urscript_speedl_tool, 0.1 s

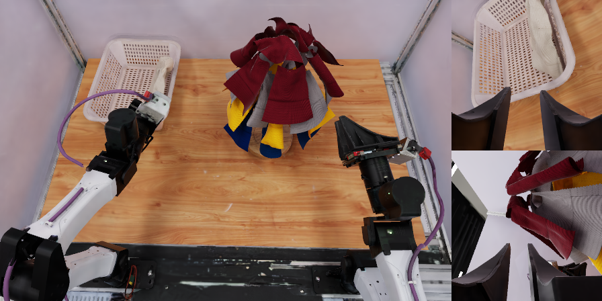R 238 613 413, -19 -26 95, -14 96 23, 19. L -249 755 548, 6 29 96, 81 55 -22, 33. Camera 962, -2 87 50, 100 2 0

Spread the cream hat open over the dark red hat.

speedl(in_tool([0.000, 0.000, 0.000, 0.00, 0.00, 0.00]), a=5) # right
rq_move(196) # right
speedl(in_tool([-0.005, 0.001, -0.001, 0.00, 0.00, 0.00]), a=5) # left
rq_move(155) # left
